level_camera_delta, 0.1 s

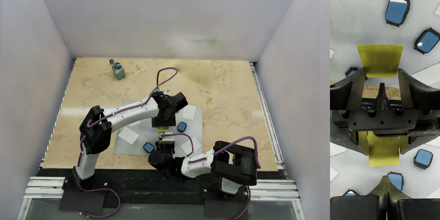R 11 883 369, -6 22 97, 100 3 6, 0. L 7 868 426, -4 93 36, 100 1 7, 53. Camera 966, 2 86 50, 100 -2 0

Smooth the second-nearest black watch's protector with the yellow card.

R510525499501505498500 L525509493499505494459
